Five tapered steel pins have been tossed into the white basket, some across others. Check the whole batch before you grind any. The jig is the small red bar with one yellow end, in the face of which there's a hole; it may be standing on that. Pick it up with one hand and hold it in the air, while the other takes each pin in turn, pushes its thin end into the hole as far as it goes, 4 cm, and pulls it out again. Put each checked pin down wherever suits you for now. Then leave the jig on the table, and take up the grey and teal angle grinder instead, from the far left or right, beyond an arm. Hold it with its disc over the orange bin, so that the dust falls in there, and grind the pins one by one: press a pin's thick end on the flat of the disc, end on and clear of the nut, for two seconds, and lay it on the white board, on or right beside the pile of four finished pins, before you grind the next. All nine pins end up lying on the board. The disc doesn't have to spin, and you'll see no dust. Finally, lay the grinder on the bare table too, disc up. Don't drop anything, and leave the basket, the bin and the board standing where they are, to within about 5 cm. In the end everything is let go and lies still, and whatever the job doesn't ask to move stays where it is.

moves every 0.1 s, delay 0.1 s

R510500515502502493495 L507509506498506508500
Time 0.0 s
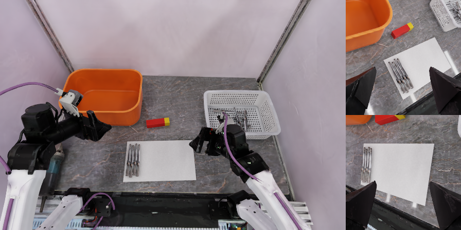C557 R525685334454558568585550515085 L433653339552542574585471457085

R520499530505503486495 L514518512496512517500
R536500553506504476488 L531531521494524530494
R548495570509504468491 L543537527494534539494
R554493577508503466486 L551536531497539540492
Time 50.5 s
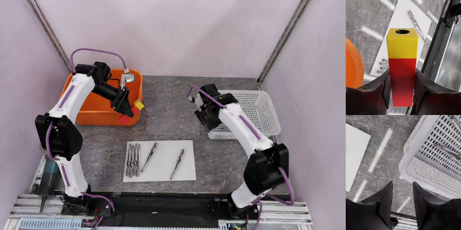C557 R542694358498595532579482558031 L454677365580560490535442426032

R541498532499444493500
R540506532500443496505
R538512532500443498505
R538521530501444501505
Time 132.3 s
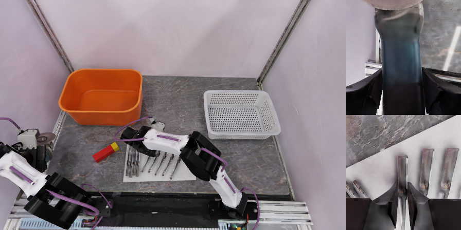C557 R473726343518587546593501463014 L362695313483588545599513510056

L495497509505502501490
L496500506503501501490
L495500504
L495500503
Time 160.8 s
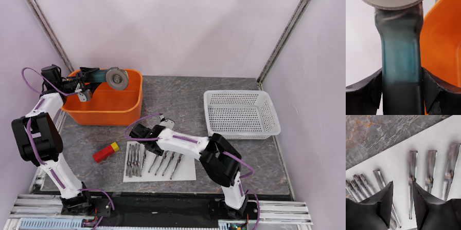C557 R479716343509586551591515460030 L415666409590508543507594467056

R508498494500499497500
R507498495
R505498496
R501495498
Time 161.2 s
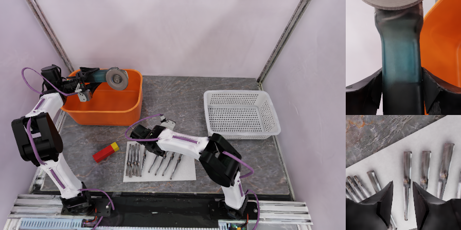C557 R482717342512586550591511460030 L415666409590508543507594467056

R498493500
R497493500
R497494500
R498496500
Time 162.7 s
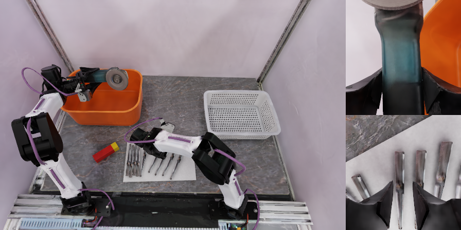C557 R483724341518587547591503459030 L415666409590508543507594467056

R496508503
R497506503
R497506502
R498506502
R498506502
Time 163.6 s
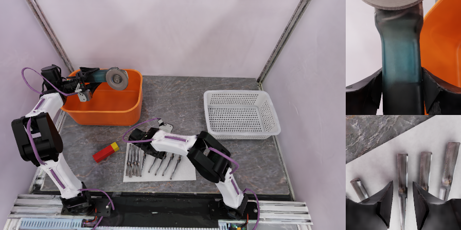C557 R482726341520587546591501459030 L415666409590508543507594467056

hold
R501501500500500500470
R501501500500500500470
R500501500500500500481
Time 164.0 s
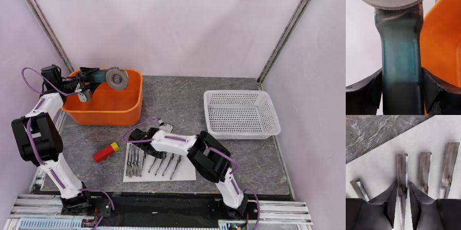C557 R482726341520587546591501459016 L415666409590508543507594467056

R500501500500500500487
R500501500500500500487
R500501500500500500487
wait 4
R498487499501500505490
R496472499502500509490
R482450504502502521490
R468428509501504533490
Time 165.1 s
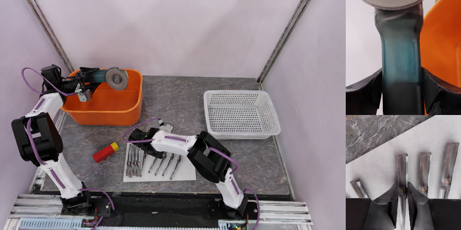C557 R482726341519587546591502459014 L415666409590508543507594467056

R455409519502506542490
R447400528503506547490
R444397534504505548490
R445397532504503547490
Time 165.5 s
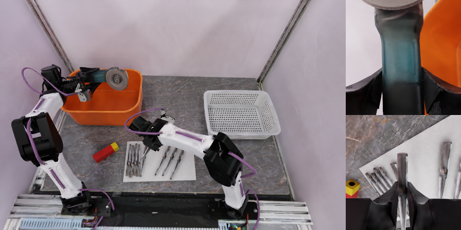C557 R472707346495588547584529454014 L415666409590508543507594467056

R447394528503501547490
R447387527504499548490
R448379526505496550490
R449374525506494552490
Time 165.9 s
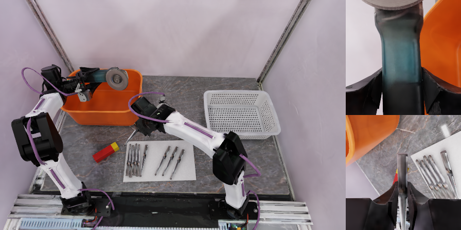C557 R459686355467581549567557451013 L415666409590508543507594467056

R453379524506492550490
R457385523506491547490
R467409529506491538490
R476432534506492530490
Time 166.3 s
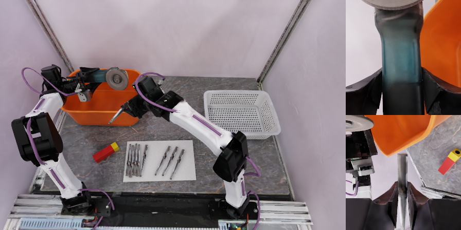C557 R448660364439561551541579455013 L415666409590508543507594467056

R487457537505494521490
R495471539505496515490
R497471530506497513490
R497467522507497512490
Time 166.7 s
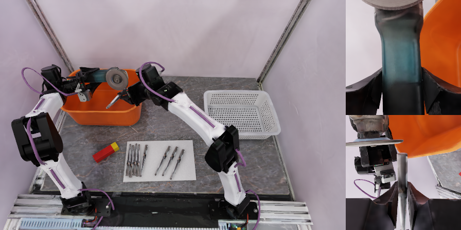C557 R445659378433555551532582453014 L415666409590508543507594467056

R497461510508496512490
R496458506509496512490 L501499499
R498458504509497511490 L502499498
R498458504509497511490 L502499498
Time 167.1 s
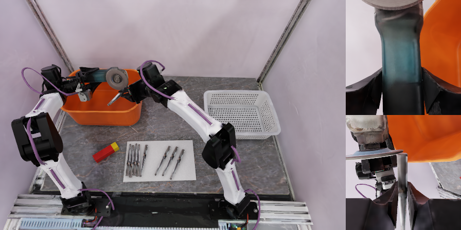C557 R445660379433555550532582453014 L415667410589509544507594467056

R498458504509497511490 L502499498
R498458504509497511490 L502499498
R498460504509497511490 L502499498
R498467503507498509490 L502499498
R498476499505498506490 L502499498
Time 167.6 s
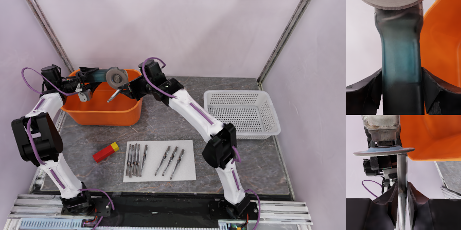C557 R445655381429549551527585456014 L415667410589509544507594467056

R499482497504498504490 L502499498
R500488497503499502490 L502499498
R501493497 L502499498
R502495497 L502499498
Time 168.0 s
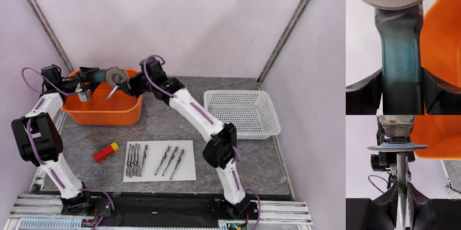C557 R444651381426544551524588459014 L415667410589509544507594467056

R502496497 L501500499
R502497497
R502499498
R501502499
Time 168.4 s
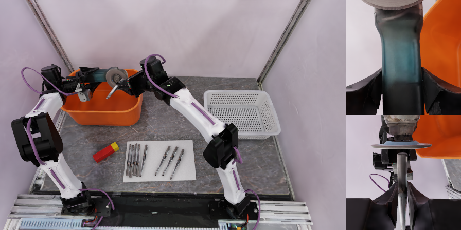C557 R444649381426543552524589461014 L415666409589509544507594467056

R501506501
R500508501
R500508502
R500508501
R501512503498501498490
R501516504497501497490
R501517509497501498490
R501518513497502498490
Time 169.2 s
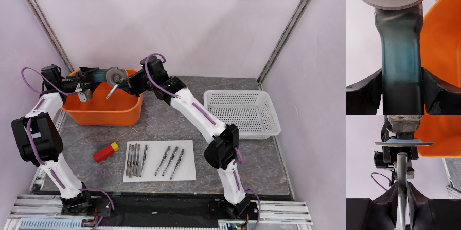C557 R444648381426542552523589461014 L415666409589509544507594467056

R501520516497502498490
R500521519497502498490
R498520516497502498490
R497519513497501498490
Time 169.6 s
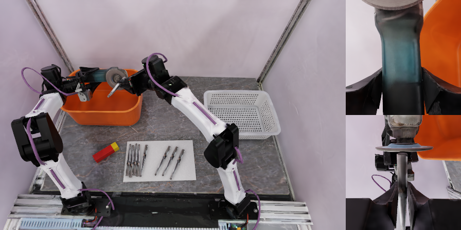C557 R445649383426542553523589461014 L415666409589509544507594467056

R497518510498501498490
R497518509498501498490
R497518510498501498490
R497518510498501498490
R498517509498501498490
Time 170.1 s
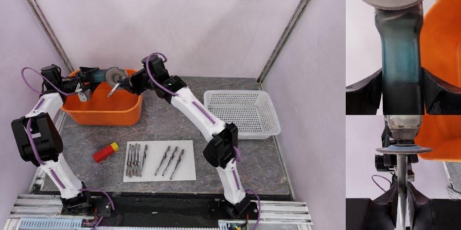C557 R445649383426542552523589461014 L415666409589509544507594467056

R499516509498502498490 L501500499
R501514508498503498490 L502500498
R502510507499503498490 L502499498
R503508507499503498490 L503499497500503499490
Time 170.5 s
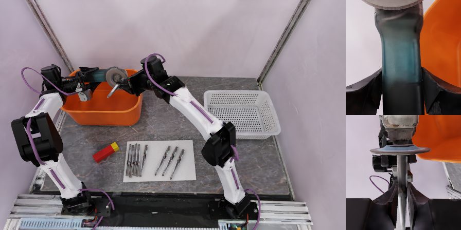C557 R444651383425543551524588460014 L414667410589509545507594467056

R504506506499503498490 L503499496500503498490
R504506505499503498490 L504499496500504498490
R504505504499503498490 L504498496500504498490
R504504504499503498490 L504498495500504498490
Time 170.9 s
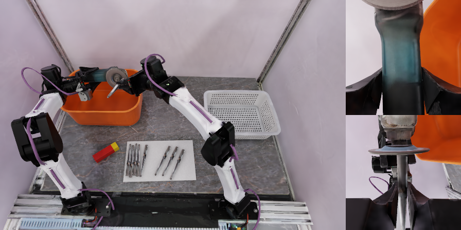C557 R443652384425543551524588460014 L414667410588510546507594467056

R504504504499503498490 L504498495500504498490
R504504504499503498490 L504498495500504498490
R504503504 L504498495501504498490
R504503503 L505498495500504498490
R503503502 L505498495500505498490
R503502502 L505497494501505498490
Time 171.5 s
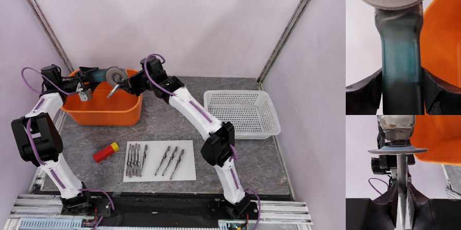C557 R444653384426544551524588459014 L414667411588510547507594466056

R502501502 L506497494501505498490
R501501501 L506497494501505498490
L506497494501506497490
L506497493501506497490
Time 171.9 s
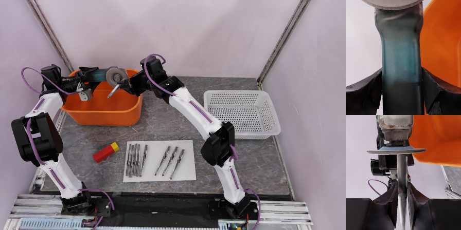C557 R444653385427545552525588459014 L413667411587511547507594466056

L506496493501506497490
L506497493501506497490
L506497493501506497490
L507497493501506497490
L507498492500506497490
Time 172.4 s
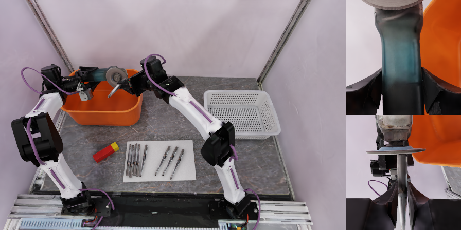C557 R444653385428545552525588459014 L413667411587511548507594467056

L507498492500506497490
L507499491499507497490
L507499491499507497490
L507499491499507497490
L507499491500507497490
L507499491500507497490
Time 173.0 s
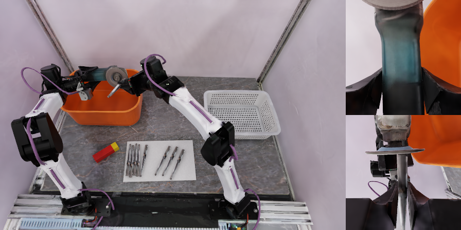C557 R444653385428545553525588458014 L413667411587510548507594467056

L507498492500507497490
L507498491500507497490
L507498492500507497490
R498494488501497501490 L507497492501507497490
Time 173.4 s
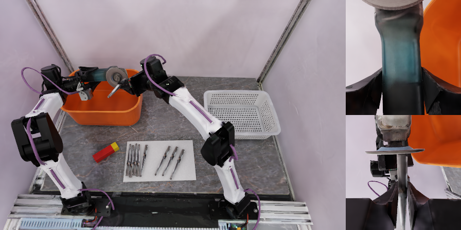C557 R444654385428546553525587458014 L413667411587511548507594466056

R496489477501496502490 L507496492502507498490
R494483464501495502490 L507495492502507497490
R493473452501493503490 L508492492502507497490
R491462451503492505490 L508491492502507497490
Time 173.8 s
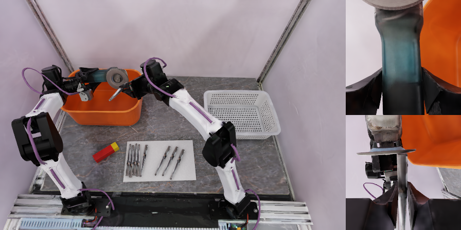C557 R446658383431550552527585455014 L413668411587511548507594466056

R492455453504491507490 L507491492502506497490
R489452456504489509490 L506492493502505498490
R487452459504488510490 L504493495502504498490
R485455462504488510490 L503495497501503499490
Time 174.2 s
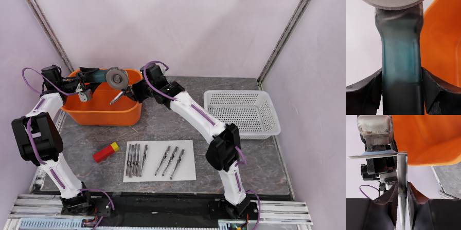C557 R448659380434552554529584454014 L414667410589509544507594466056

R484458463504488510490 L503496497
R484459463503487510490 L503497497
R485459466504488510490 L502497497
R488464474503490509490 L502497497
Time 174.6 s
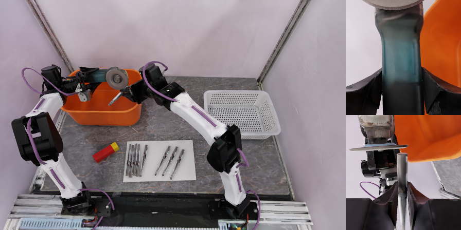C557 R446656376432551553528585456014 L415667410589509544507594467056

R493476485502493507490 L502497497
R496491496500496504490 L502498497
R497501501 L502497498
R498504503 L502496498
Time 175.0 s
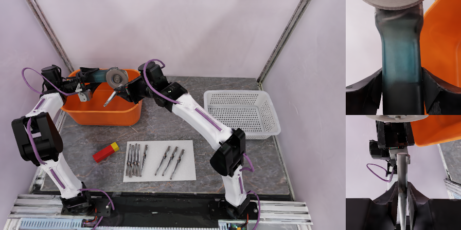C557 R444647370425544550525588460014 L415667410589509544508594466056

R499505505 L502496498
R499505506 L502495499
R499505505 L502495499
R499504504 L502495499
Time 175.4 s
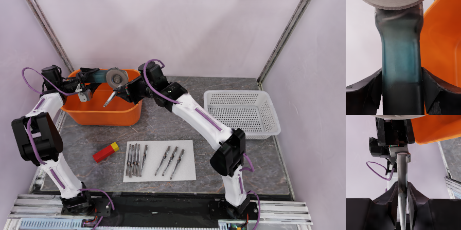C557 R444647370424544548525588460014 L415667409590509544508593465056

R498505504 L502497498
R499505504 L502498498
R499505503 L502499498
R500503502 L502499498
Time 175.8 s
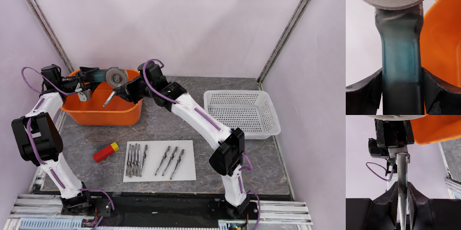C557 R443647370424544548525588460014 L415667410589509544507594466056

L502499498
L502499498
L502499498
L502499498
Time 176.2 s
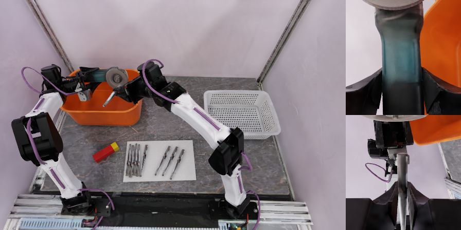C557 R443648371424544548525588460014 L415667410589509544507594466056

L502499498
L502499498
R509520493502500487490 L502499498
R517539487504499475490 L502499498
R527559477510496459490 L502499498
R536572467515493448490 L502499498
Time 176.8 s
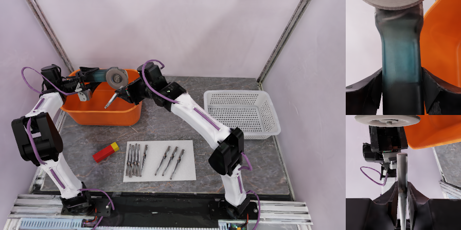C557 R445652371429550550533586461014 L415667410589509544507594466056

R535575459516489446490 L502499498
R535574457516487447490 L502499498
R537568462516487452490 L502499498
R538561468517488457490 L502499498
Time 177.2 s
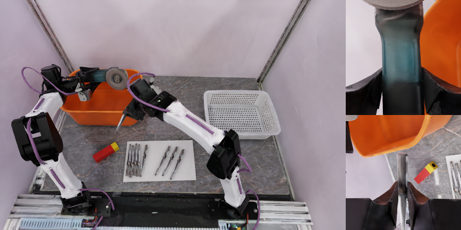C557 R450674361452571552571566475014 L415667410589509544507594466056

R538560471517489461490 L502499498
R535558473517490464490 L502499498
R537564468511489467490 L502499498
R540570463506489468490 L502499498
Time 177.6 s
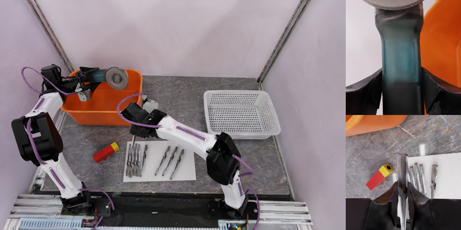C557 R458695351474579555593537491014 L415667410589509544507594466056

R537565469501491473490 L502499498
R532557479499494477490 L502499498
R521542491499496483490 L502499498
R517540496499498484490 L502499498
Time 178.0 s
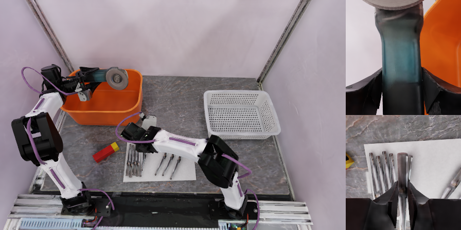C557 R464713342486584553599517499014 L415667410589509544507594466056

R519533494499498485490 L502499498
R519523493499498487490 L502499498
R517511494500498490490 L502499497
R517508494501498491490 L502499497
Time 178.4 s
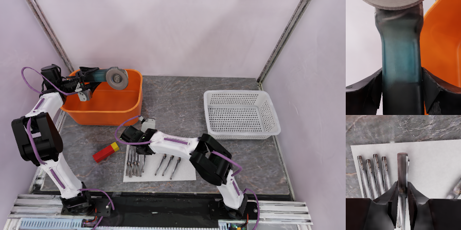C557 R465720342490585552599512499014 L415666410589509544507594466056

R517508494501498491490 L502499497
R517508494501498491490 L502499497
R516509493500498491490 L502499497
R514507493499499493490 L502499497
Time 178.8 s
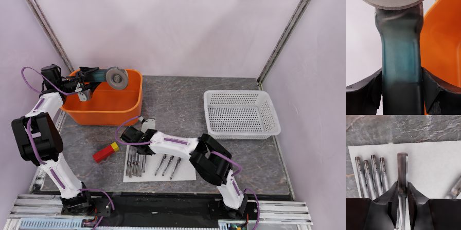C557 R466720342492585553600509499014 L415666410589509544507594466056

R510504494499499495490 L502499497
R507502496499500497490 L502499498
R504500498 L502500498
R501499499 L502499497
